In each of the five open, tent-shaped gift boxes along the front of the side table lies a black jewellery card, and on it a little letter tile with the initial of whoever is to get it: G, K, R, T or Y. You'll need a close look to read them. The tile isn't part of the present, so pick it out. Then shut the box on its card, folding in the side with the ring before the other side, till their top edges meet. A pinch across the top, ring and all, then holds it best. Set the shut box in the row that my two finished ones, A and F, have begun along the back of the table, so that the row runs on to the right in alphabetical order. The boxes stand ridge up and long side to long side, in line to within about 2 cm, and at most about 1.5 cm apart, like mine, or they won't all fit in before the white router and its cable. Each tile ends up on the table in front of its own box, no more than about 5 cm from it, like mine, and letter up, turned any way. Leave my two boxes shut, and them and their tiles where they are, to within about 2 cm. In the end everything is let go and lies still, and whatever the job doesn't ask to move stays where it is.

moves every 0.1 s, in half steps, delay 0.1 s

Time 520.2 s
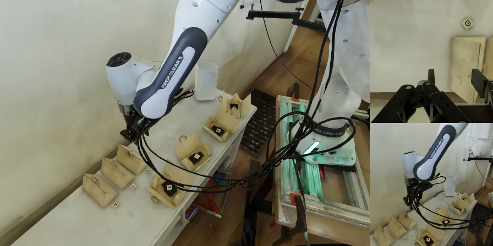C548 R461660374501600501439502421054e550519373

R602490538497490502500
R601488537497490502500
R599486538497490502500
R599486538498488501500
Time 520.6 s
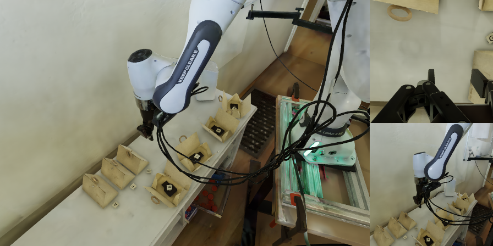C548 R474661380501600501441501419054e555514375

R599486538498488501500
R596488538498488504500
R595488539498490504500
R596488540498490504500
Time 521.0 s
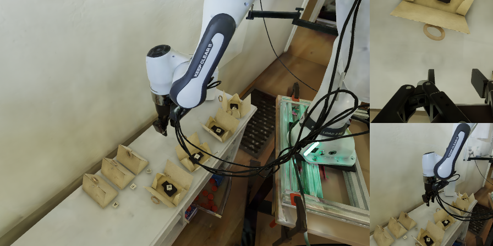C548 R487661386502600500444501417054e561509378

R596488540500490503500
R593486540500490503500
R593486540500488503500
R592486538500488503500
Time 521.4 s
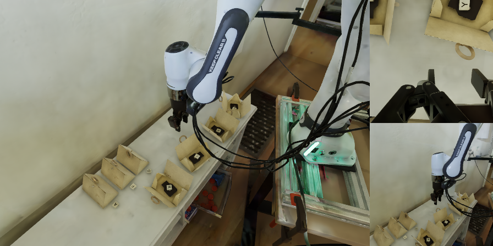C548 R500662392502600500446501416054e566505380

R591488541501488504500
R591488541501490504500
R591488541501490504500
R590488542501490504500
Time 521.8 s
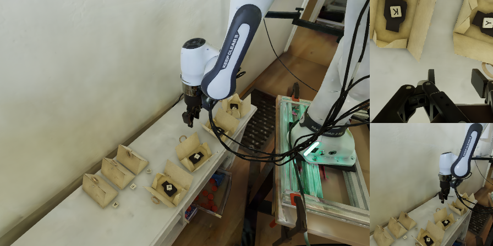C548 R512662398502600500449501414054e571502382

R590486542501488504500
R584486542501490504500
R575486536500492503500
R563488530501492504500
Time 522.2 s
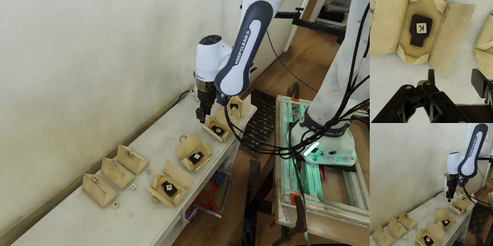C548 R525662404502600500451501413054e576500384

R541488521501494504500
R533488517501494504500
R528488517501494504500
R526488518501494504500
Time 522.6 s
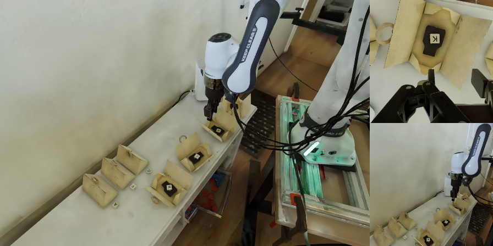C548 R532662407502600500452501412054e579498385

R526490518501496504500
R523490518
R522490516
R522490516
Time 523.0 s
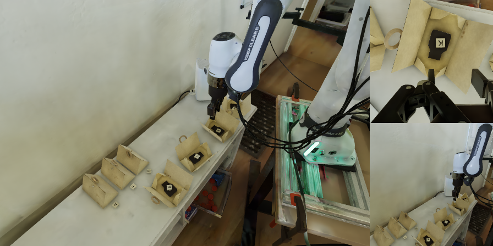C548 R535662408502600499452500412054e581498386

R522490516
R515490514
R511490512
R504490509502496503500
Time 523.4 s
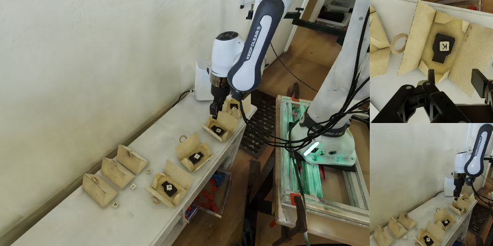C548 R537662409502600499452500412054e582498387

R504490509502496503500
R503490508
R502490506
R501490504
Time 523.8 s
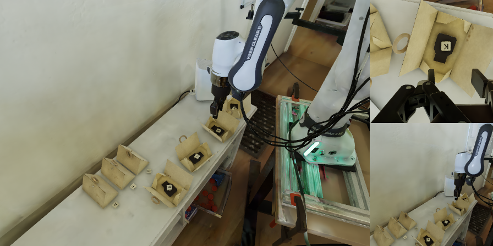C548 R538662410501600500453500412054e582497386

R502492503
R502496503
hold
hold
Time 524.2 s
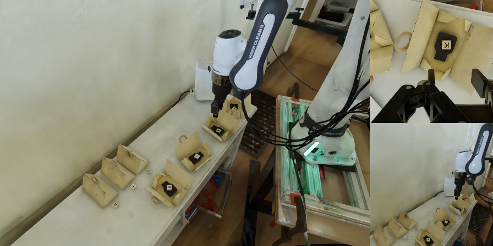C548 R538661410500600501454501411054e583497386

hold
hold
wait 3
R507526490498498501478
R518550481498498501478
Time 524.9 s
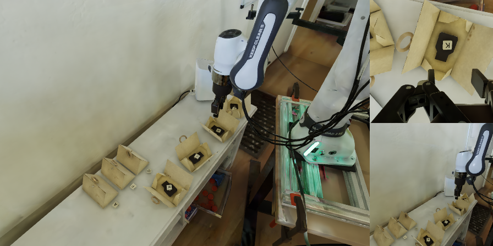C548 R538661410500600501454501411053e583497386

R525576476499498498480
R525594476498500497490
R514576482
R503576488
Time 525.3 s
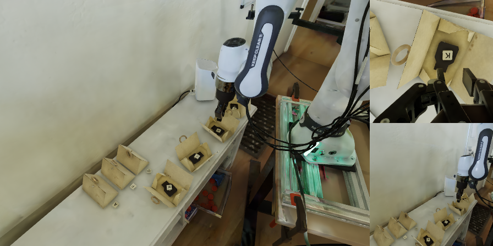C548 R542668407499600500455500411031e577501389

R496570495
R493568500
R491554502
R491550502
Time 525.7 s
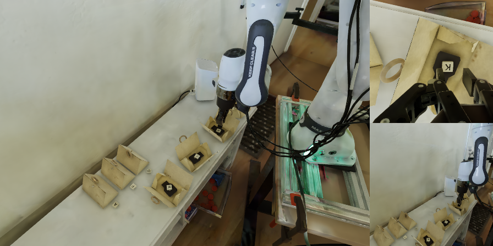C548 R543676406499600499456499410031e569507393

R491546502
R491542502
R491540502
R492538503
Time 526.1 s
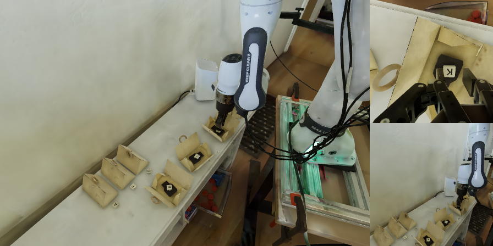C548 R543681406500600499456499410031e565512395

R492534503
R494534502
R494532502
R494528502
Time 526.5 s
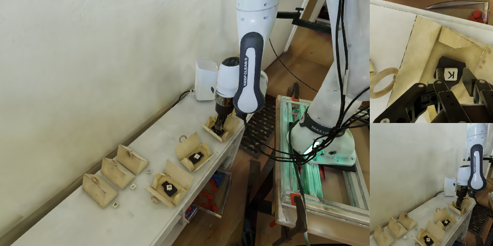C548 R543684406499600499456499410031e562515397

R494522502
R494518502
R494514502
R494512502
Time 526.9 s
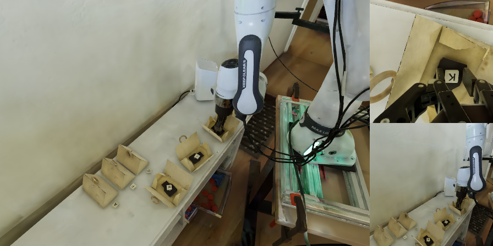C548 R543685406500600499456499410031e561517397

R496512501
R496512501
R497510500
R498506501
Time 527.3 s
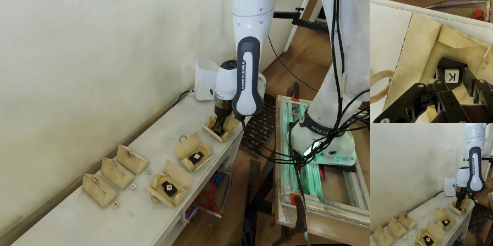C548 R542687406500600499455499411031e560518397

hold
hold
hold
hold
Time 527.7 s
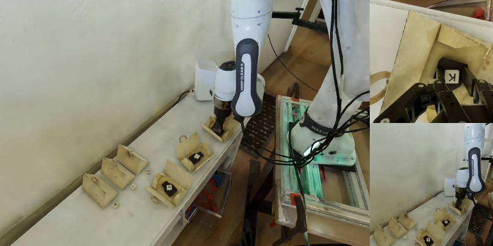C548 R542687406501600500455500411031e559518396

R501498502500498500468
R501498502500498500468
R502498499500498500471
R501498494500498500480
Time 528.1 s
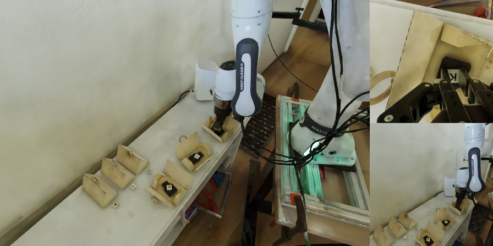C548 R542687407500600500454500411018e559518396

R501500494500498500483
R501500494500498500483
R501500494500498500483
R502500496
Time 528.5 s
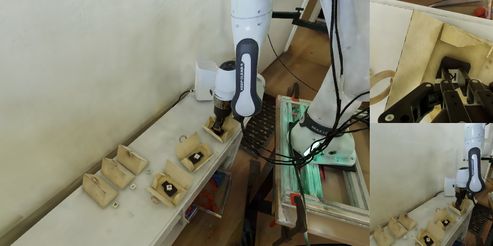C548 R542687407500600500454500411017e559518396

R503500498
R503500498
hold
R503454500
R503410500
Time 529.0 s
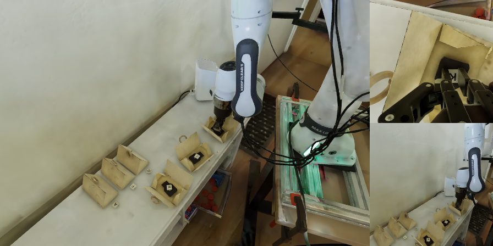C548 R542687406500600500455500411017e559517395

R491374494500498500490
R482348489
R464362475500496500490
R452386466500496500490
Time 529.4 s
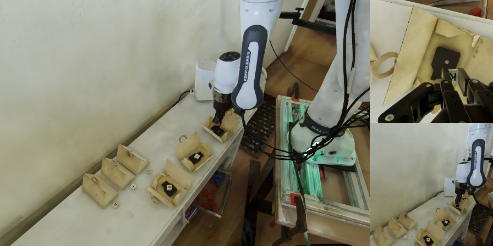C548 R539675406500600500456500410017e567508391

R443424458499496498490
R434454452
R425474451498500497490
R417486453499500498490
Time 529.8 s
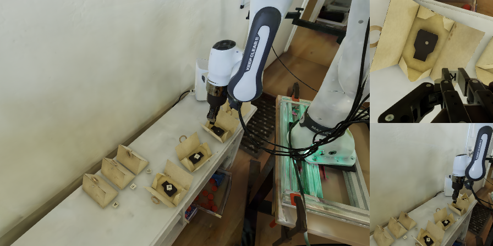C548 R530664399499600500460500408017e576500383

R412490456
R410496458500500497490
R410500458
R410502458499500496490
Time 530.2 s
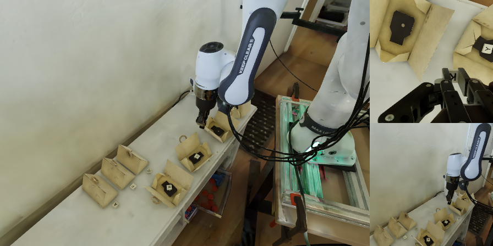C548 R519663392498600500462499407017e573500380

R407502457
R409502459499500496490
R407502460
R407502460499500496490
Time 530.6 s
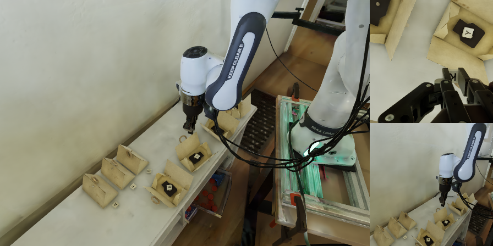C548 R506662385498600500465499406017e568503377

R406502458
R406502458499500496490
R406504458
R406506458501500494490
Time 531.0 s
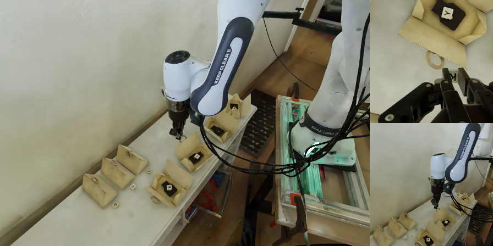C548 R494662378498600500467499405017e563506374

R411520462
R412532464502500496490
R430558473
R444578485502500496490
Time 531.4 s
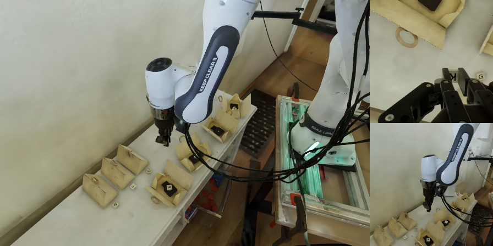C548 R482664370499600499470499405017e557511372

R463588498
R472584509
R476572515
R478546517
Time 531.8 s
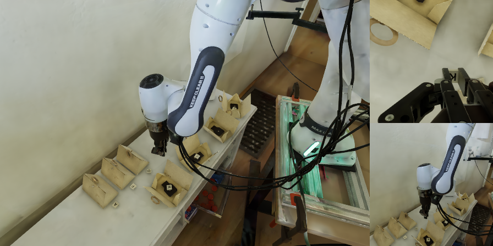C548 R479676367501600498471499404017e549520371

R478534517
R479526516
R482524516
R484522515
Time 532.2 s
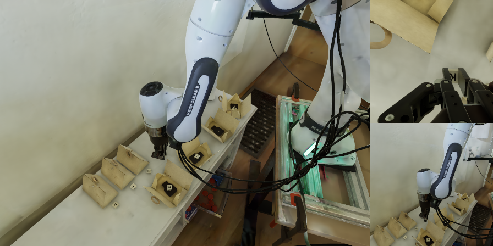C548 R479682367501600498470499405017e546525372

R484522515
R484520515
R484520515
R484518515
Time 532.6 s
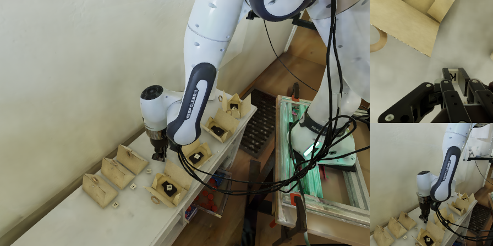C548 R479686367501600498470499405017e544528371

R485514516
R485508516
R486502515
R485498514
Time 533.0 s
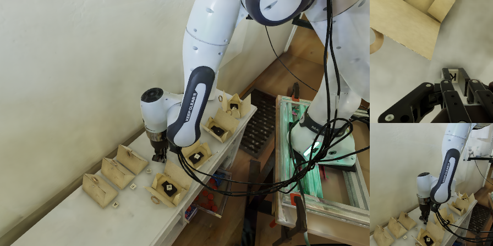C548 R478688367501600498470499405017e543529371

R485498514
R488498511
R494500509
R498502504
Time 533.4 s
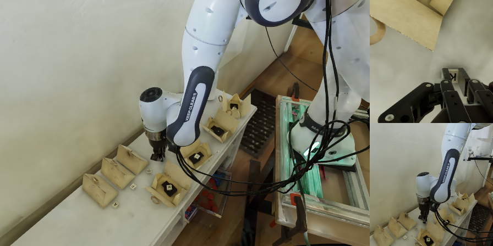C548 R477688369500600500470500405017e543530372

hold
hold
hold
hold
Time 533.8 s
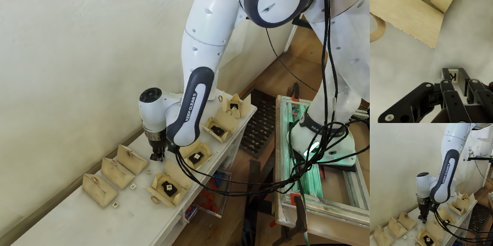C548 R476688369500600500469500405017e543530372

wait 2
R503496500499498498540
R503496500500498500540
R501452502500498500540
R501410502498498501540
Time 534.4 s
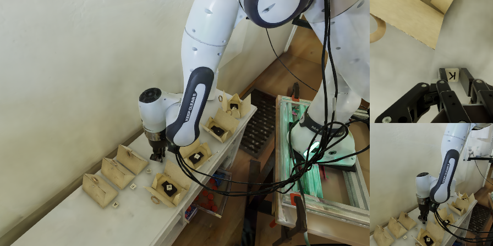C548 R476688369500600500469501405030e543529372

R511372504497506502540
R525348506492512503540
R554366512490516503536
R577392519488518504528
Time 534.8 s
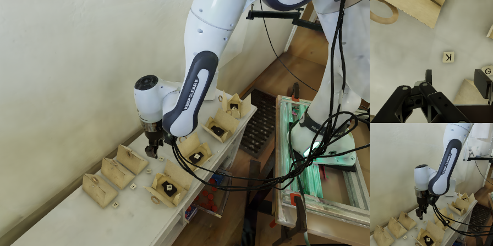C548 R474674371499600501467500406064e549521372

R599430528488518504519
R607458532488518504511
R605476533488518507500
R603482533489516508500
